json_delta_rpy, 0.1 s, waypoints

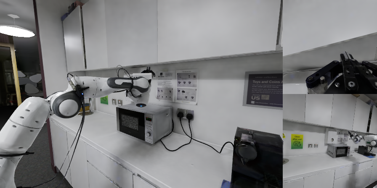R 850 -83 606, 60 26 76, 40 -92 -1, 0. Camera 7 -691 533, 77 63 -13, 63 -78 -2

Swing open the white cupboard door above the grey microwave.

{"arm": {"position": {"x": 19.0, "y": 8.5, "z": 25.0}, "rotation": {"roll": 0.1, "pitch": -1.0, "yaw": 0.1}}}
